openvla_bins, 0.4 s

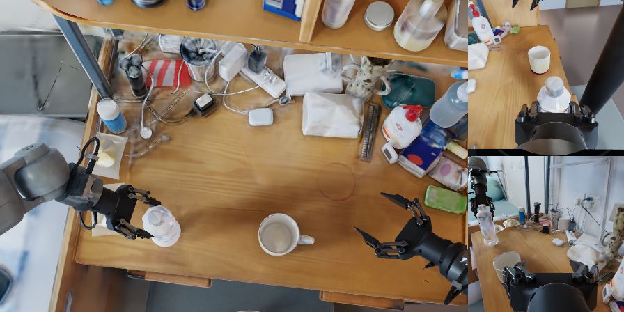R 268 109 1149, -68 -42 60, 64 -75 20, 89. L -151 138 1195, 68 37 63, -26 93 -26, 54. Camera 1330, 0 -26 -97

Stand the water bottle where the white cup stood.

128 128 128 128 128 128 255 128 123 115 129 128 128 142
